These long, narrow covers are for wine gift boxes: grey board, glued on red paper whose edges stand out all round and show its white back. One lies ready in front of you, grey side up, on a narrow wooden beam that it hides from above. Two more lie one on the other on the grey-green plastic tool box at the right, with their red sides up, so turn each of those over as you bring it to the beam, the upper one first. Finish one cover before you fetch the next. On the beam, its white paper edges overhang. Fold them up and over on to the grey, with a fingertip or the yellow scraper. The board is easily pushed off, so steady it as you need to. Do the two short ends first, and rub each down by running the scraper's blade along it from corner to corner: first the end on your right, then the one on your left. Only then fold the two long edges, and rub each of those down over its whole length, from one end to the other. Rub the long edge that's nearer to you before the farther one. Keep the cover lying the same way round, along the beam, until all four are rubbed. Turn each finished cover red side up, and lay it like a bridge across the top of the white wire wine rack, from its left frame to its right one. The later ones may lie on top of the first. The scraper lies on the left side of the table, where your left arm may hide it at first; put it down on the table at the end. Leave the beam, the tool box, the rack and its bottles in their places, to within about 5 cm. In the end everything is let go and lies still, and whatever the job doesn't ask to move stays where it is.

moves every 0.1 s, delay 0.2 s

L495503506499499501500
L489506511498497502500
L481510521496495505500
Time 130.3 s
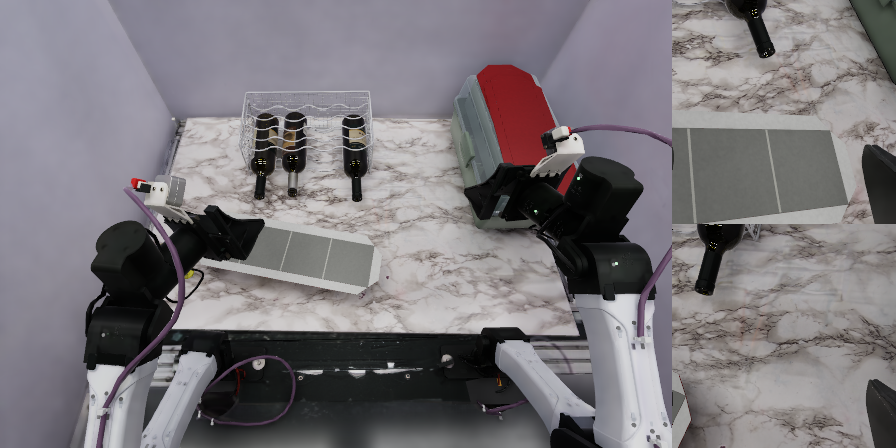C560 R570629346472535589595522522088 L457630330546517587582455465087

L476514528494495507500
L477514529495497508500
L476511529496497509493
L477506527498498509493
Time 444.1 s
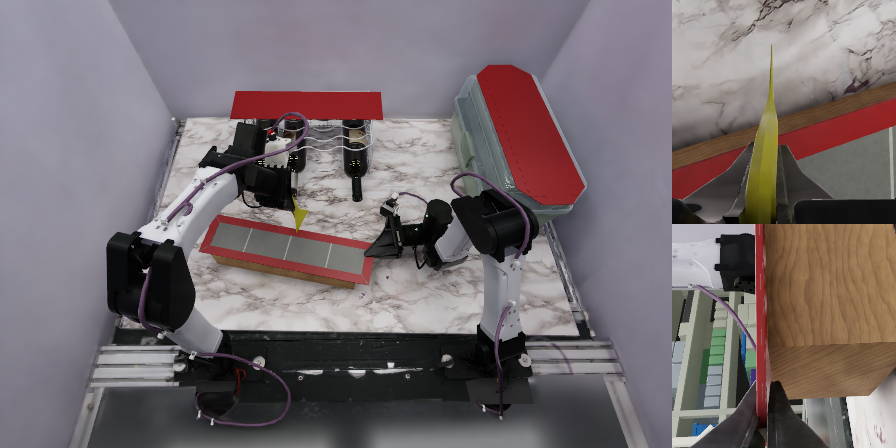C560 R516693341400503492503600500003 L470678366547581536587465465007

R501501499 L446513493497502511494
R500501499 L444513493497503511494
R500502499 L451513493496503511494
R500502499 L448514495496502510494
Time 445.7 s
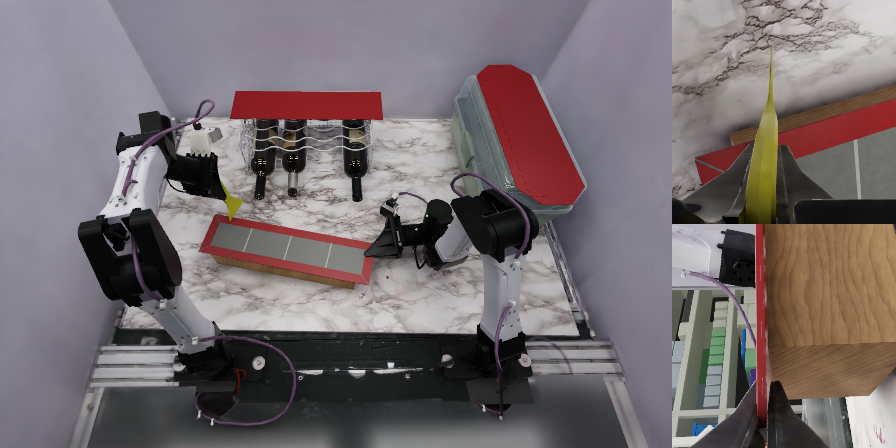C560 R516693341400503492503600500003 L426677375544581538588468465007

R501502499 L469514489495504507494
R501501499 L472514490495504507494
R501501499 L472514490494503507494
R500501498 L476514490495502507494
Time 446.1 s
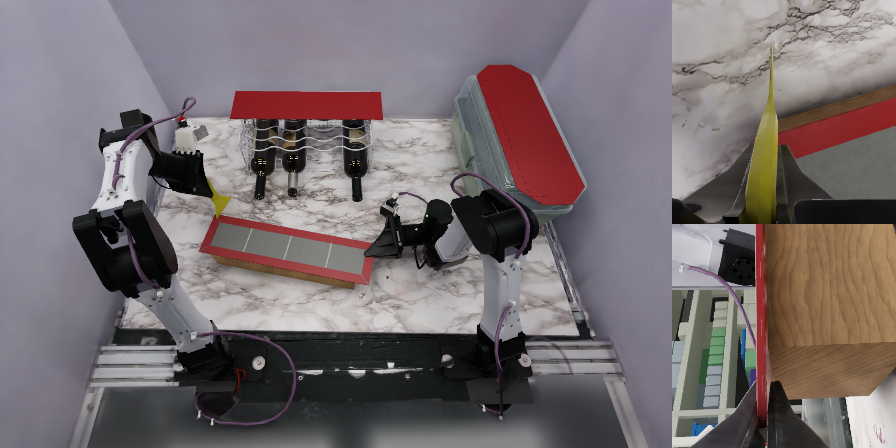C560 R516693341400503492503600500003 L419677376545581537587468464007

R500501498 L480512490495502506494
R500501499 L486501490496502504494
R501501499 L490489491497502501494
R501502499 L491483490498501501494
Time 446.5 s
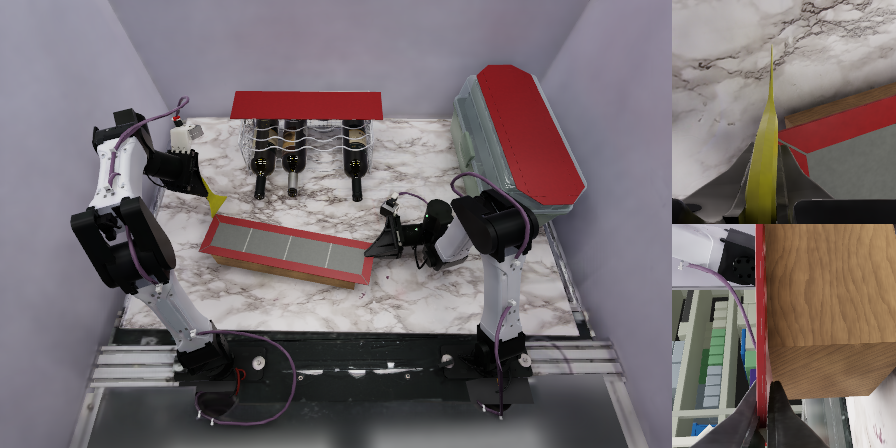C560 R516693341400503492503600500003 L416677377545581537587468463007

R500502499 L493480488
R500501499 L486477481499501504494
R500501499 L478472476500501507494
R501501499 L469470471503501511494
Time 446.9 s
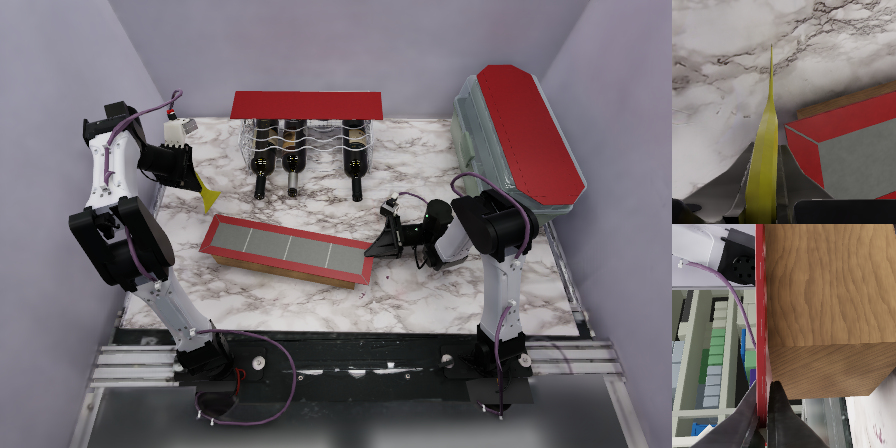C560 R516693341400503492503600500003 L413672377544582538588470463007

R501501499 L463470468505501514494
R501501499 L464471466505502515494
R500502498 L468471468505502515494
R500501498 L474475472504503514494
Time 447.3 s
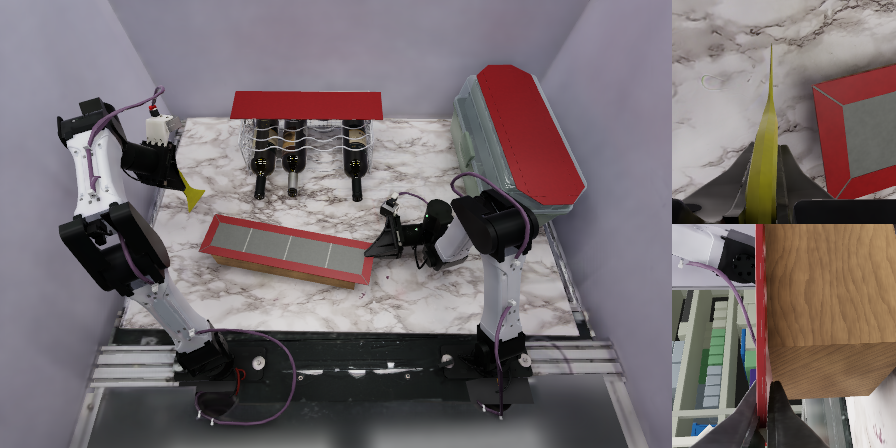C560 R516693341400503492503600500003 L403666373537583543590479463007

R500501498 L479479476503503512494
R501502499 L482482478503502510494
R501502499 L484484479502502509494
R501501499 L487485481502501508494
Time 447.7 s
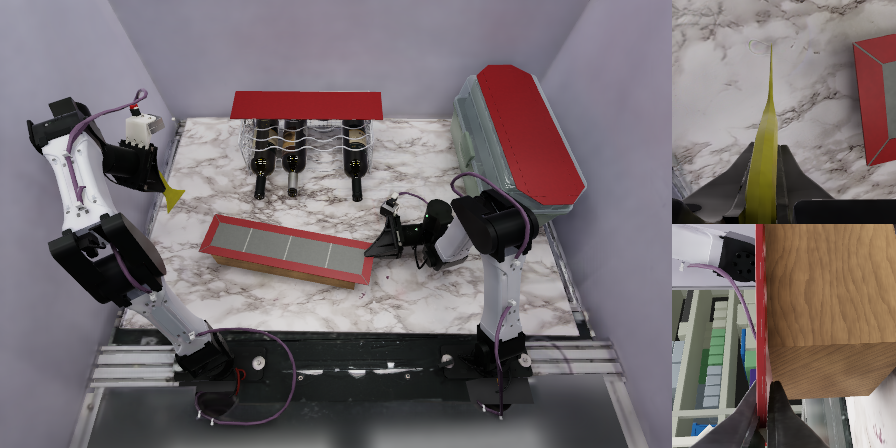C560 R516693341400503492503600500003 L397661369530583546591489461007

R500501498 L490486481501501508494
R500501498 L491486482501501507494
R500501499 L491486482501501507494
R501502499 L490486482501501507494
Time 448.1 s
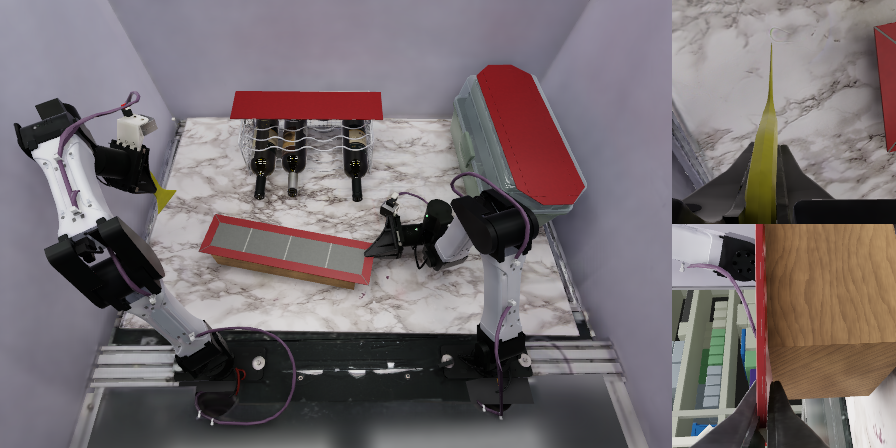C560 R516693341400503492503600500003 L394660368527583548591493460007

R501501499 L491487483501500507494
R500501499 L494488484500500506494
R500501499 L496489485500500505494
R500502499 L497490486500500505494
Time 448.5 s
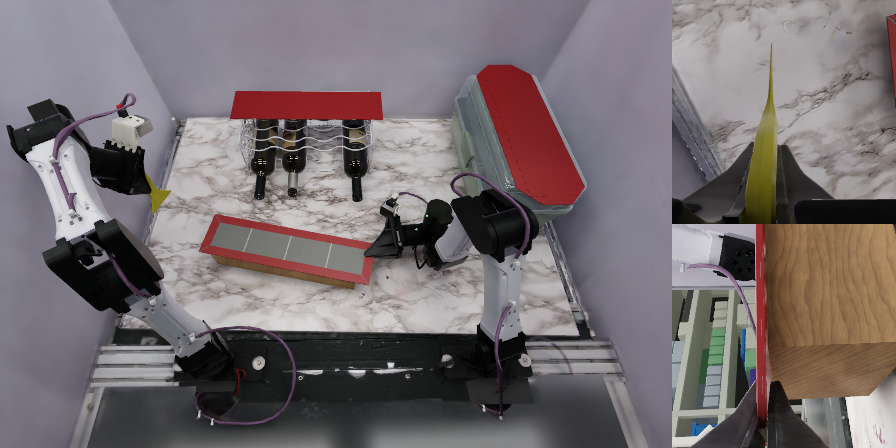C560 R516693341400503492503600500003 L391659367525583550591496460007

R501501499 L497491487499500504494
R501502499 L498491487499500504494
R501501499 L498491487499500504494
R500501498 L498491488500500504494
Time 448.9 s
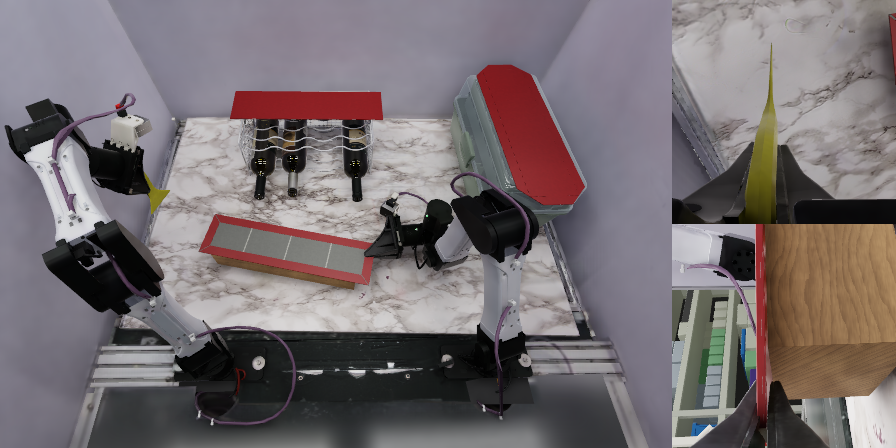C560 R516693341400503492503600500003 L391658366525583549591497459007

R500501498 L499493491
R500502499 L500498495
R501502499 L500503498
R501501499 L500507500
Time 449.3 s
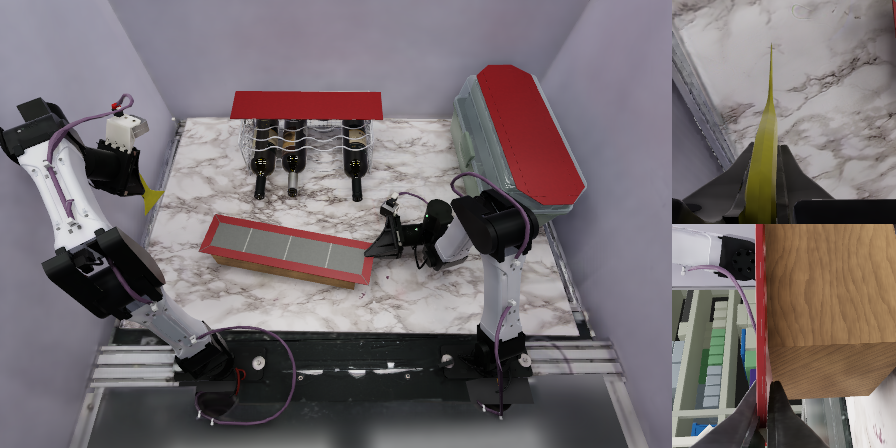C560 R516693341400503492503600500003 L391654363521583551591502459007

R501501499 L500507501
R500501498 L500507501
R500502498 L500507501
R500502498 L500506501
R501501499 L500506501
R501501499 L500505502
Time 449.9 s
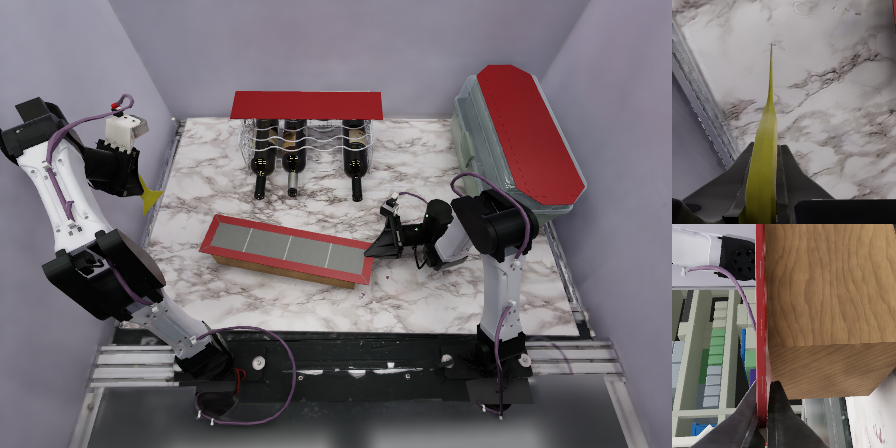C560 R516693341400503492503600501003 L391655363521584550591501459007

R501501499 L500505502
R500502498 L500503502
R500502498 L500502502
R500501499
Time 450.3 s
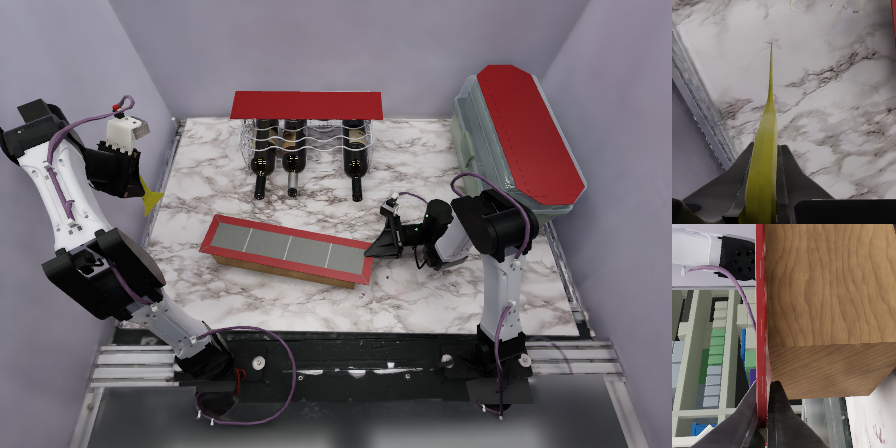C560 R516693341400503492503600501003 L391656363522584549591500459007

R501501499
R501502499
R501502499
R500502498
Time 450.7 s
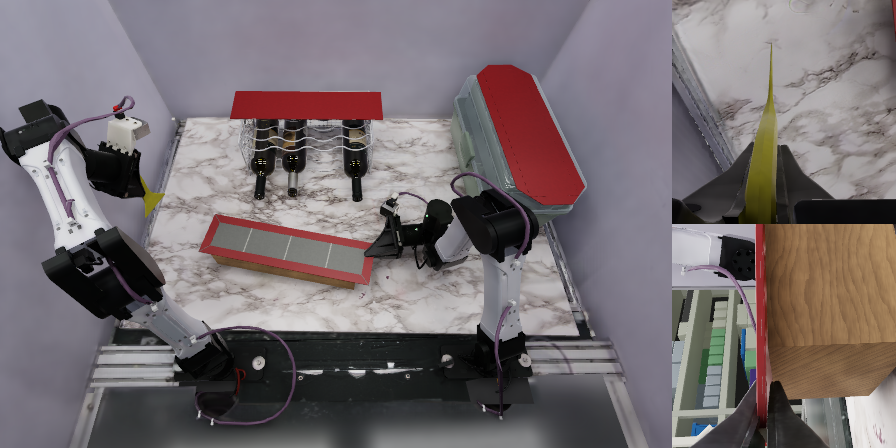C560 R516693341400503492503600501003 L391656363522584549591500459007

R500502498
R500501498
R501495499
R501489500
R501474500499500501497
R501458501500500503497
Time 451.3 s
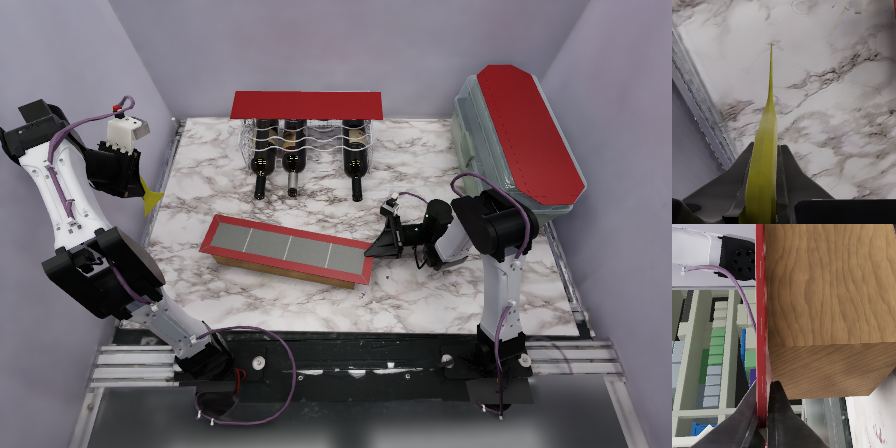C560 R516693341400503492503600500003 L390656363522584550591501459007

R500448502501500504497
R499442505503500506497
R499453505503500505497
R499464505505500505497
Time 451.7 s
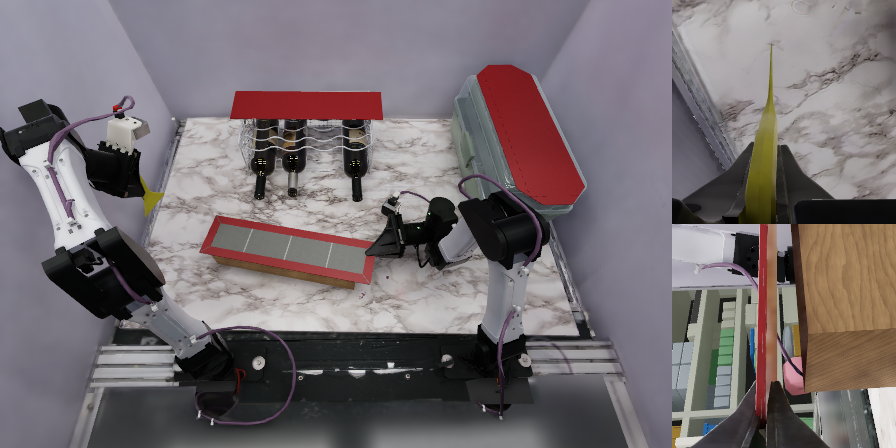C560 R517686340400502492503600496003 L390656363522584550591501459007

R499472504507500504497
R499474504508500504497
R499474504509500504497
R499474505510500505497
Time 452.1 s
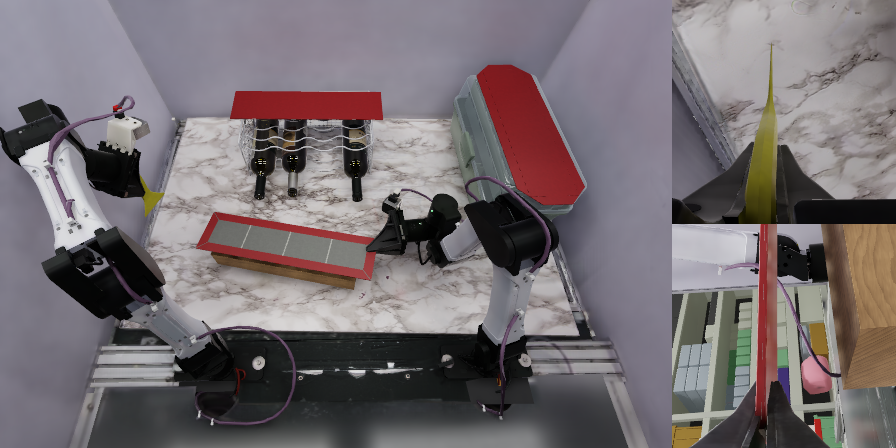C560 R517684340400502492503600492003 L390656363522584550591501459007

R499475505510500504497
R499481504509500504497
R498488505507500503497
R498493505505501502497
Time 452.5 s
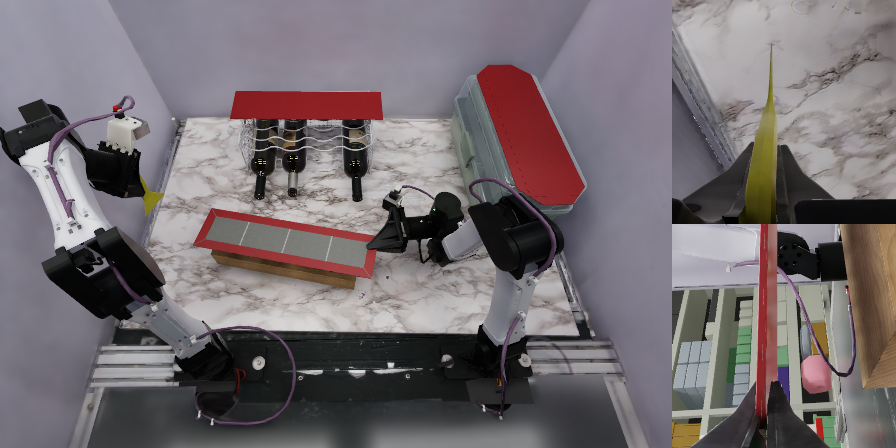C560 R517679340400500492500600496003 L391656363522584550591500459007

R498498504503501501497
R499501503
R499502502
R500502502
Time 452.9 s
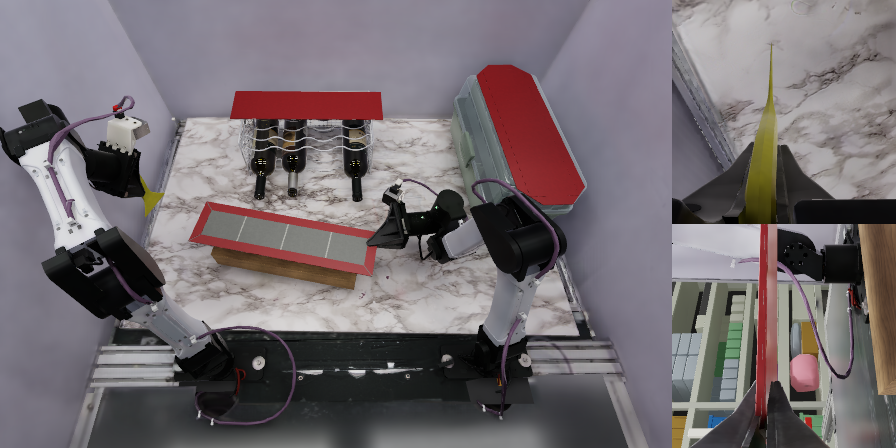C560 R517676341400498491498600501003 L391656363522584550591500459007

R500502502
R500503501
R499503501
R499503501
R500503501
R500502501
R500502501
R502497505502503499497
R504491508505504499497
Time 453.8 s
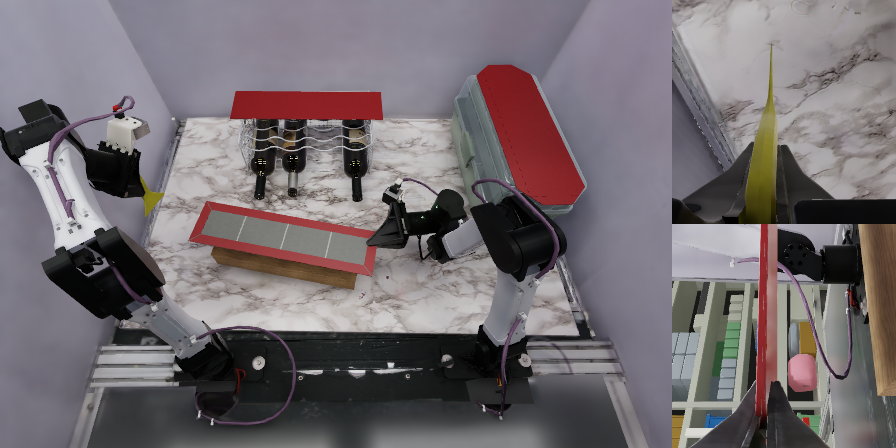C560 R517676341400498491498600502003 L391656363522584550591500459007

R508479515512508498497
R512465520518511497497
R515457525524513497497
R516458526524514496497
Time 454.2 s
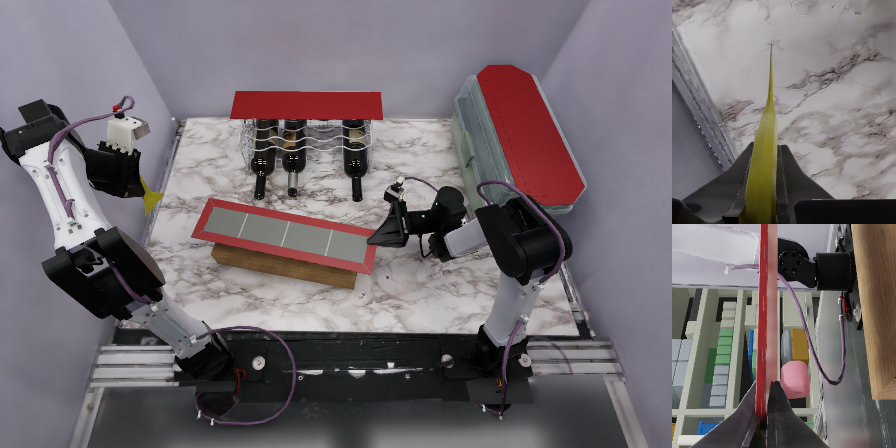C560 R518673343400500496500600509003 L391656363522584550591500459007

R515466525522513495497
R515471523519513495497
R516470523519513495497
R516466522521513495497
